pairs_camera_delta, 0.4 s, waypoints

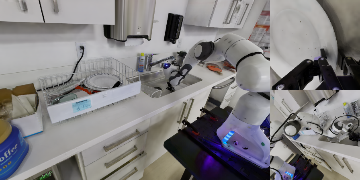R 399 -5 1380, 36 60 71, -72 67 -20, 25. Camera 1252, 7 -87 -50

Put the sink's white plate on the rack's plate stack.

position x=+0 y=-1 z=-3 rotation rx=-0.2 ry=+0.0 rz=+0.0 grip=-25
